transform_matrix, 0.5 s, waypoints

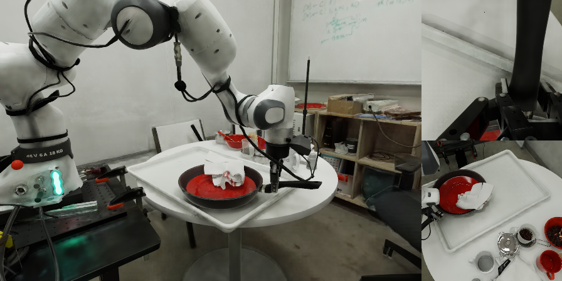R 621 -255 56, -1 0 -100, -82 -58 0, 36. Camera 32 -776 450, 52 81 -28, 84 -55 -3
matrix: 0.578 -0.816 -0.006 0.621 -0.816 -0.578 0.002 -0.255 -0.005 0.004 -1.000 0.056; gripper: 0.036

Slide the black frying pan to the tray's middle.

matrix: 0.574 -0.819 -0.007 0.621 -0.819 -0.574 0.003 -0.256 -0.007 0.004 -1.000 0.072; gripper: 0.000
